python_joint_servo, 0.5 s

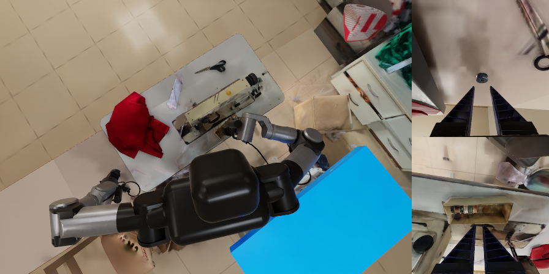R joints -30 -58 42 -133 -46 84 126, 287 -166 81, 15 9 -98, -51 86 0, 16. L joints -28 96 -99 -103 -24 29 109, 171 572 -11, 31 27 -91, -65 76 0, 35. Camera 145 2 1131, 10 -3 -99, -22 -98 1
right.servo_j([-0.520, -1.005, 0.740, -2.314, -0.795, 1.475, 2.199])
right.gripper.move(0.016)
left.servo_j([-0.481, 1.670, -1.731, -1.796, -0.417, 0.498, 1.904])
left.gripper.move(0.035)

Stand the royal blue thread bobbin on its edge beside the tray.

right.gripper.move(0.017)
left.servo_j([-0.465, 1.618, -1.730, -1.754, -0.430, 0.512, 1.888])
left.gripper.move(0.034)
